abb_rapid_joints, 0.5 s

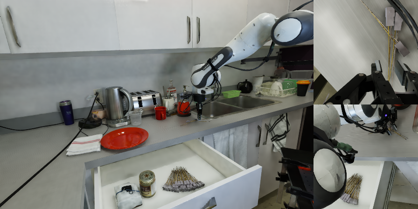R joints -7 33 -16 -97 11 129 133, 628 -244 34, 0 0 -100, 34 -94 0, 29. Camera 368 707 383, 51 -83 -24, -86 -51 -7
MoveAbsJ [-6.8,32.7,-16.5,-97.3,11.2,128.7,132.7], vmax, fine, tool0;
g_MoveTo 28.9;

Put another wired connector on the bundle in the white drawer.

MoveAbsJ [-7.2,34.0,-16.1,-97.1,11.5,129.9,132.5], vmax, fine, tool0;
g_MoveTo 29.8;
